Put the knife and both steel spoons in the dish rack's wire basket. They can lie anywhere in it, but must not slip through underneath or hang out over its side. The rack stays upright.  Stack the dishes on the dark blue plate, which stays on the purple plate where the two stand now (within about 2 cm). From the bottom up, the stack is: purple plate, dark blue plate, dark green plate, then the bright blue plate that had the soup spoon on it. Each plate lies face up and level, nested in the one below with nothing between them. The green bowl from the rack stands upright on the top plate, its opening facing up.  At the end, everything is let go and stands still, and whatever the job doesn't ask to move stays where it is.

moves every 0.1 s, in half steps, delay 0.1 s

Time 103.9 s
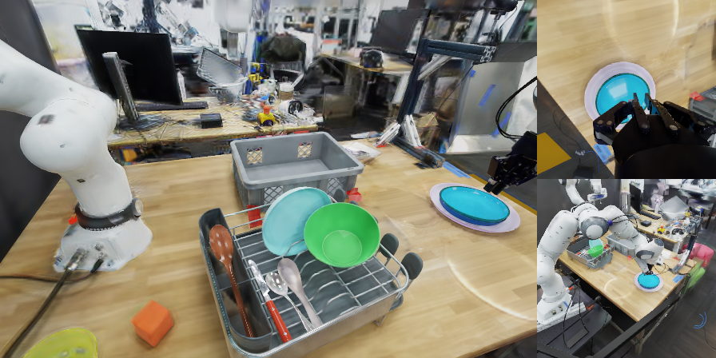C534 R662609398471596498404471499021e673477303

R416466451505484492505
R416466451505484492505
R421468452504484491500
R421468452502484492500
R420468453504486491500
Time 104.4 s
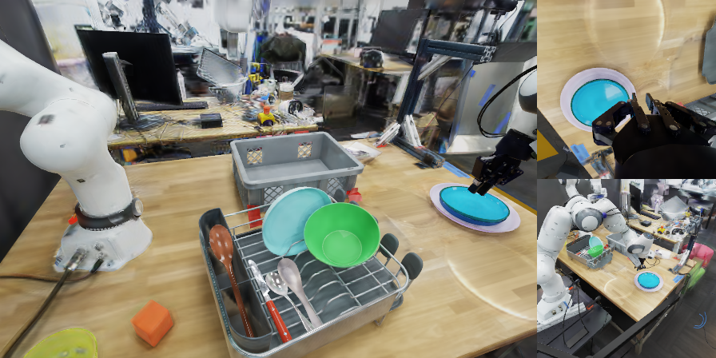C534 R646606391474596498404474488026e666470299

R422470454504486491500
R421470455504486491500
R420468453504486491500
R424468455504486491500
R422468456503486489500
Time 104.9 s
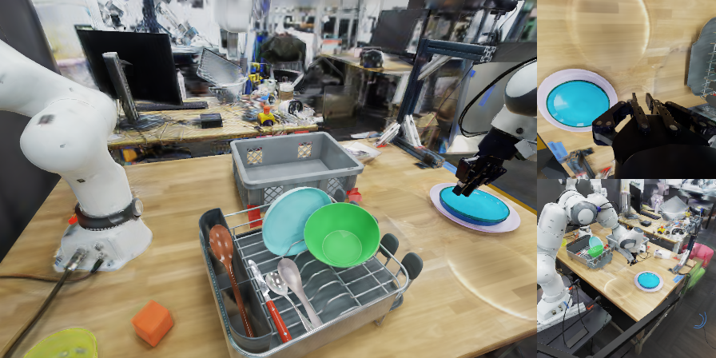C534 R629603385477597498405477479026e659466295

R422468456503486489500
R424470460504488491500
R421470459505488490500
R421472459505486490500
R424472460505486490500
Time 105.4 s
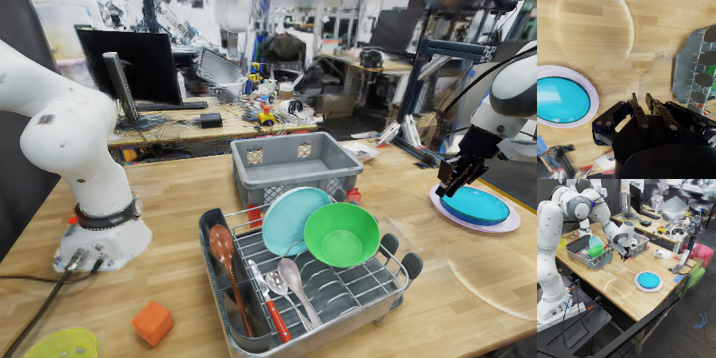C534 R615599379481598498406481471026e654463292

R421470459504486491505
R422470461505486492505
R425470461505488492500
R425472461505486490500
R422472461505486490500
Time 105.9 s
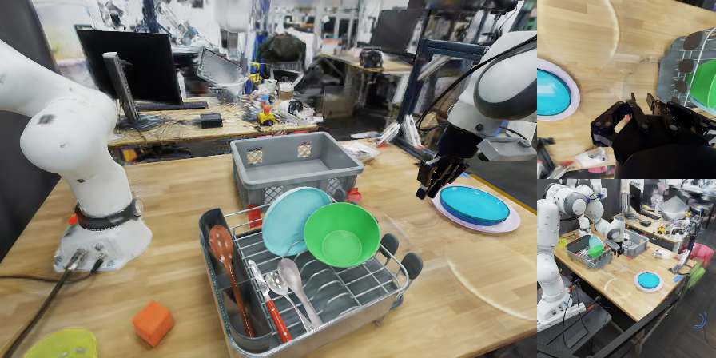C534 R599596373484599498409484462031e648461288

R423472462505486490500
R423472462504486491500
R423470462504486491500
R427472465504488491500
R424470467504488491500
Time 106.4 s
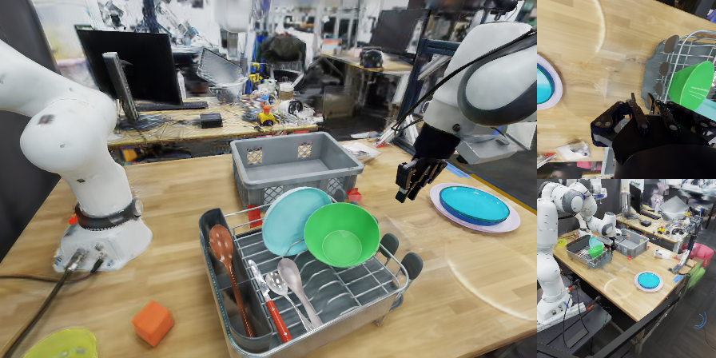C534 R583593366487599500413489453031e642460285

R422470468504488491500
R427470472504488491500
R450474479501490490500
R461476482499492491500
R468478487499494491500
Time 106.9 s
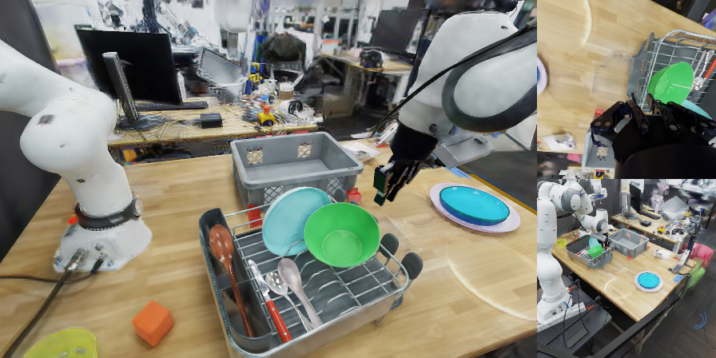C534 R569590360489599502416492446031e638460283

R469480488499494491500
R472482489499494491500
R475484490499496491500
R479486492499496491500
R481488493499498491500
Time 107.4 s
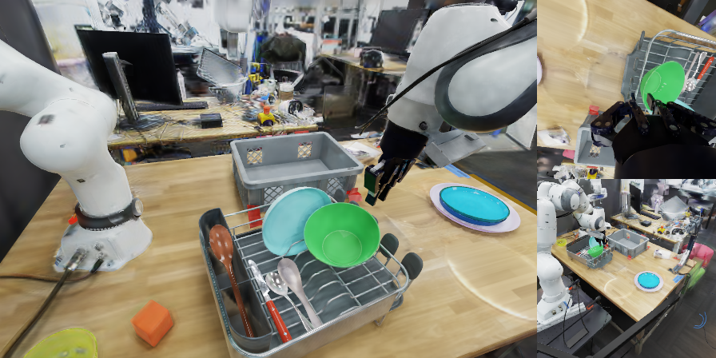C534 R563588358490599503418494443031e636460282

R482490494498498492500
R482490494498498492500
R485492495498498492500
R490492499498498492500
R493494500499500494500
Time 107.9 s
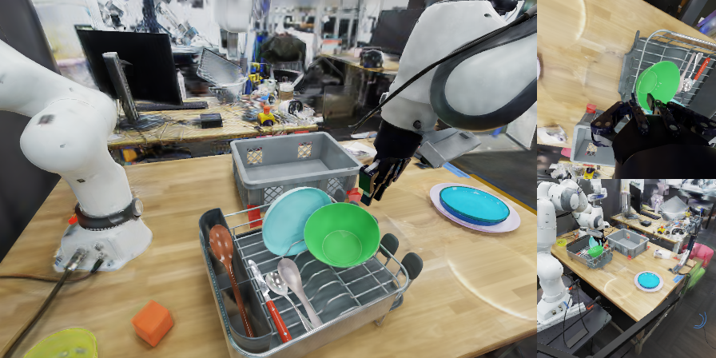C534 R560587357491600503419495442031e635460282

R497496502499500494500
R498498501499500494500
R499498503499500494500
R498498501499500494500
R497498502
R497498502
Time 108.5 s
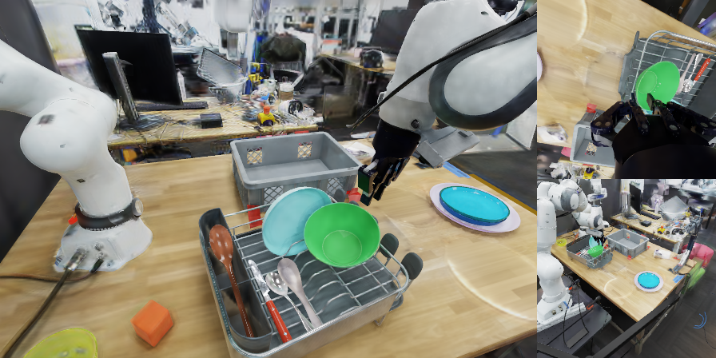C534 R560587356493600503419496441031e635460282

hold
hold
hold
hold
hold
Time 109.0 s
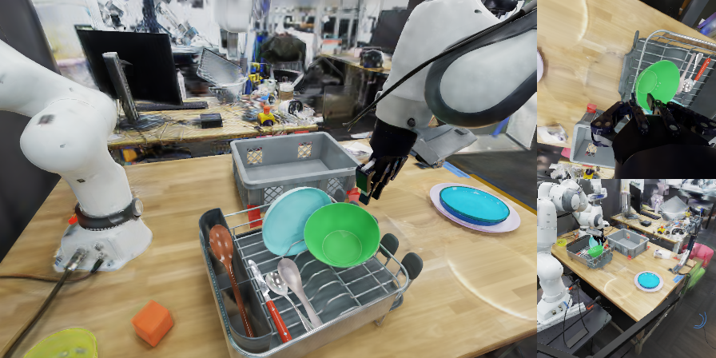C534 R560587357494600503419497442031e635460283

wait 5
R500520500499500498500
R499536498
R497548499498500497500
R496544500
R491540505
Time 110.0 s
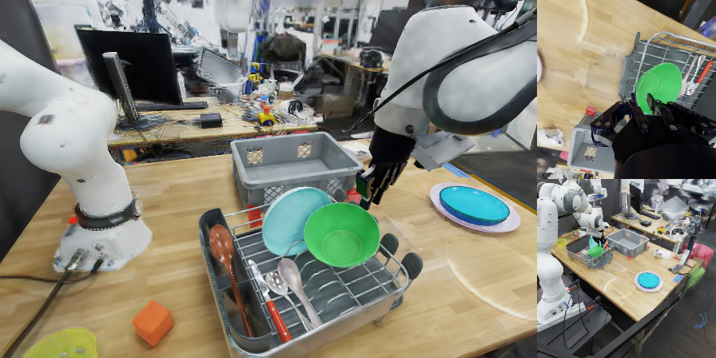C534 R561592356496600500419497441031e634462285

R488534507
R487528510
R487526510
R488526512
R488520512
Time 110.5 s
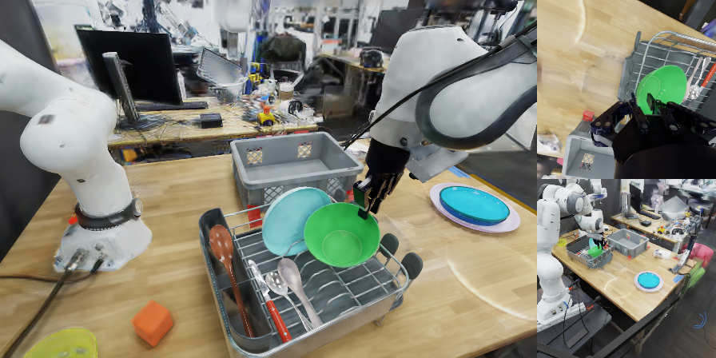C534 R561596355497600499419497441031e633464288

R488520512
R488522512
R490520511
R490516511
R490510511
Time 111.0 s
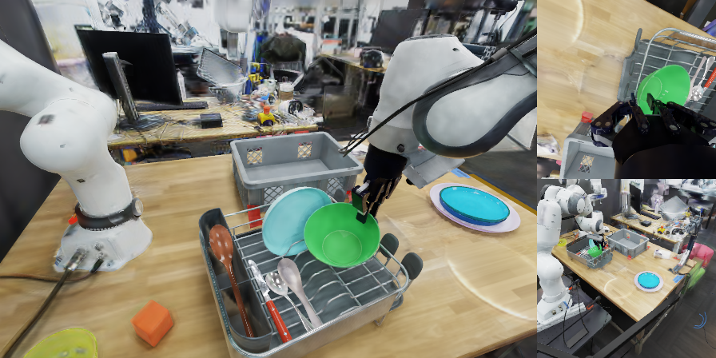C534 R561599355497600499419497441031e632465289

R490506511
R490504511
R490504511504502502470
R493506507504502502470
R495504503503502501473
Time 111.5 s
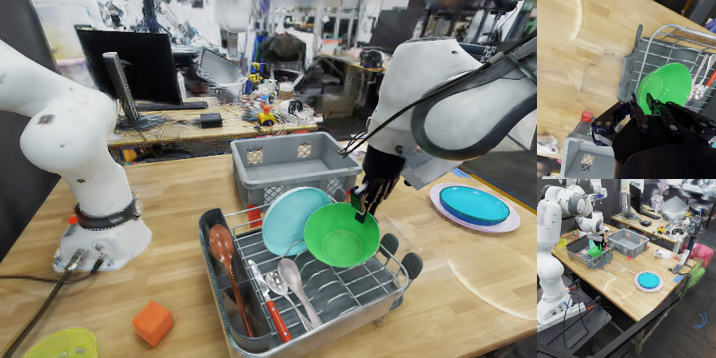C534 R559599357496600501419497442013e632466289

R497504502501500502482
R500502500500500500492
hold
hold
hold
